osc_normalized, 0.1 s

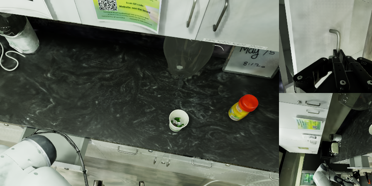R 274 384 -123, 76 -13 -64, -63 9 -77, 9. Camera 160 -94 1026, 44 0 -90, 1 -100 1

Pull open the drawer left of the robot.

[0.000, 0.002, 0.000, 0.000, 0.000, 0.000, 1.00]
